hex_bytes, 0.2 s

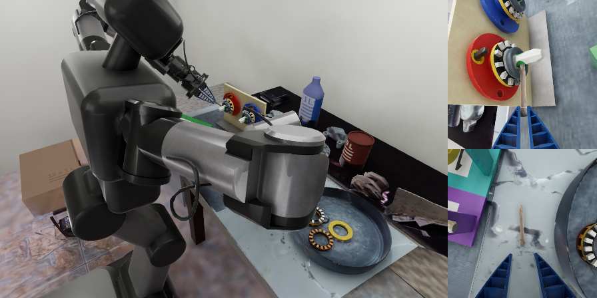R 171 612 570, 24 94 25, 72 0 -69, 26. L -49 544 1033, 75 62 -21, -62 56 -55, 7. Camera 659, 0 62 79, 100 0 0

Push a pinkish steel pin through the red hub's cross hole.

800800800800800800BFC8337FB817800800800FFF
